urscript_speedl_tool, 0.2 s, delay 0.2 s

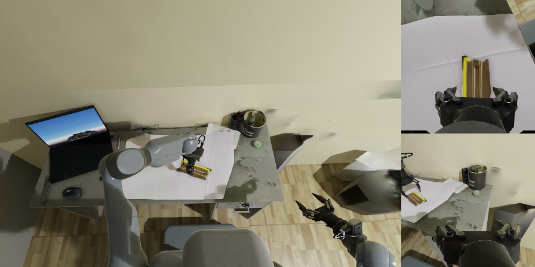R 467 963 221, -31 59 75, 93 3 36, 89. L -22 1150 430, 16 99 -5, -35 1 -94, 88. Camera 1194, 0 87 49, 100 0 0

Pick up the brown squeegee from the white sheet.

speedl(in_tool([0.000, 0.000, 0.000, 0.00, 0.00, 0.00]), a=5) # right
rq_move(0) # right
speedl(in_tool([-0.003, 0.002, 0.003, 0.00, 0.00, 0.00]), a=5) # left
rq_move(0) # left
